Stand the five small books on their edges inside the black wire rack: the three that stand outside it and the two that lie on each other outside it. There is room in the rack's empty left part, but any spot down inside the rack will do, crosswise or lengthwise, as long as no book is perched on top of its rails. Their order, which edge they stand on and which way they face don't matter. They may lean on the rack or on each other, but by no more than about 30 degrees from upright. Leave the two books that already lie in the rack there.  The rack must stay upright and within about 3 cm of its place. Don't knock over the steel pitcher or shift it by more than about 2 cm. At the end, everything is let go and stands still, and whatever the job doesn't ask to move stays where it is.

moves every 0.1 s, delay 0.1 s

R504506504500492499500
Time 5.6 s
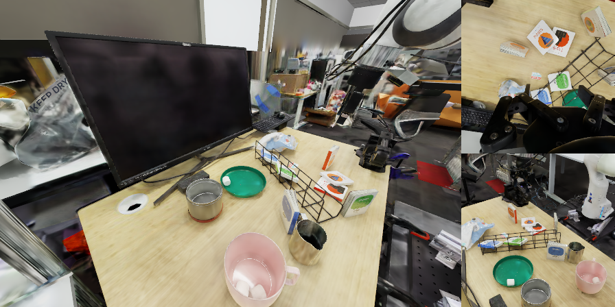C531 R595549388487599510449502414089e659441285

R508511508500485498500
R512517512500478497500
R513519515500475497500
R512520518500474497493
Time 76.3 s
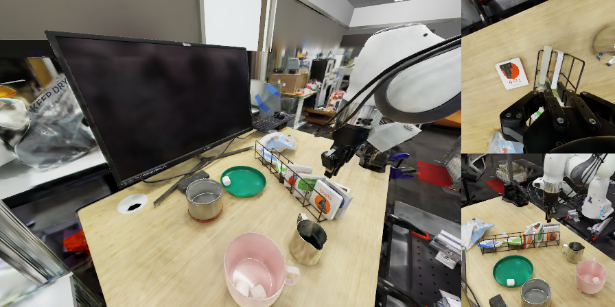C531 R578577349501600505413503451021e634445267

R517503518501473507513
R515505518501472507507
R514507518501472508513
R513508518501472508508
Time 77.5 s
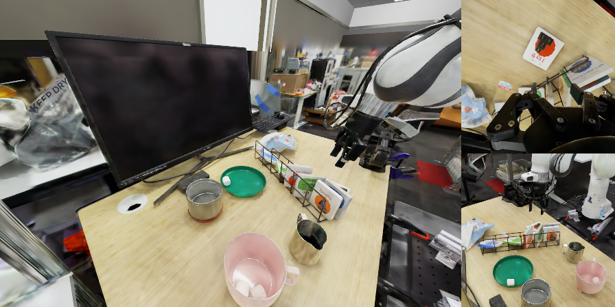C531 R591579368479598503478499402069e641442283

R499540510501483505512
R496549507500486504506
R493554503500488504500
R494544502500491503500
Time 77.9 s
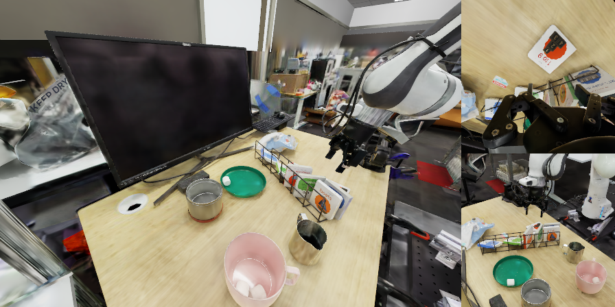C531 R591588369475597501494499400081e640443295

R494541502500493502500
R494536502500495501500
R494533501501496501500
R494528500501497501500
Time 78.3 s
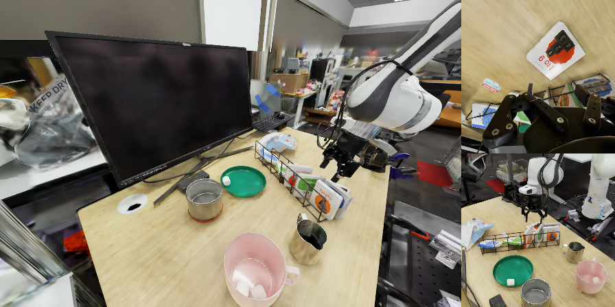C531 R590598370474596499499499400081e637446307

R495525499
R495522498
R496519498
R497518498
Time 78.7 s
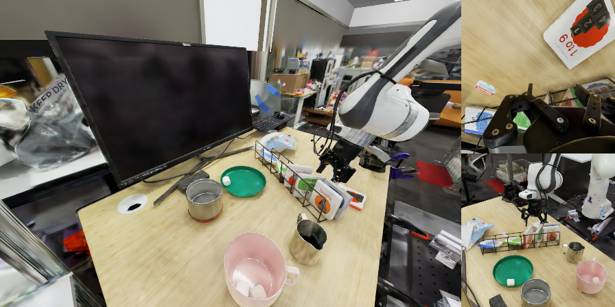C531 R588602369473596499500499400081e636448313

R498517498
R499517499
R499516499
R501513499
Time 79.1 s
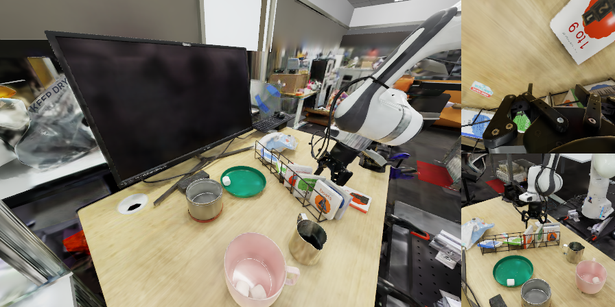C531 R587606369473596499500499400081e635450317

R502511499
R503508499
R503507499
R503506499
